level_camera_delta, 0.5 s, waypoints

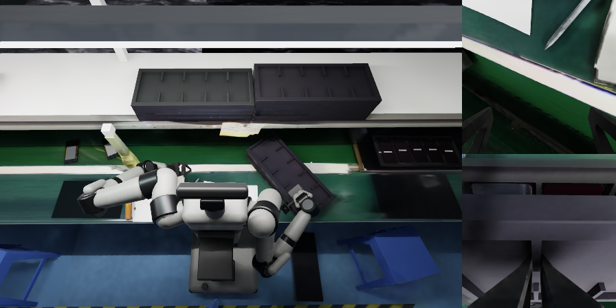R 367 1194 371, 31 92 24, -59 -1 81, 7. L -244 1193 511, 53 80 27, -83 55 0, 89. Camera 1317, 1 89 46, 100 -1 0

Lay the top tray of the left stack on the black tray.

R502530504500500500493 L500500500500500500501
